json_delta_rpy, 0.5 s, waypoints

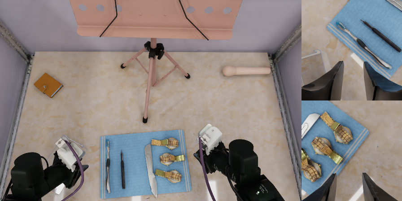R 287 -163 166, 60 55 -59, 67 -74 0, 38. L 250 215 175, 59 -55 -59, -68 -74 1, 28. Camera 148 -6 929, 38 0 -92, 0 -100 -1

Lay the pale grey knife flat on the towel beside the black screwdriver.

{"right": {"position": {"x": -0.9, "y": -0.9, "z": -1.0}, "rotation": {"roll": -0.1, "pitch": 0.2, "yaw": -0.1}}, "left": {"position": {"x": 2.8, "y": -13.9, "z": -6.6}, "rotation": {"roll": 0.5, "pitch": 4.8, "yaw": 3.5}, "grip": 0.41}}
